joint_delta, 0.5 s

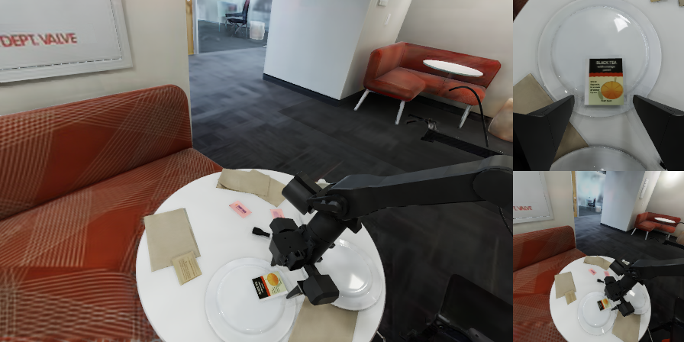R joints -5 118 74 -37 -22 -66, 402 29 33, 18 36 -92, 89 -45 0, 72. Camera 295 318 522, 48 -64 -60, -74 -66 11

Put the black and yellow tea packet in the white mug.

R501509492517501500498
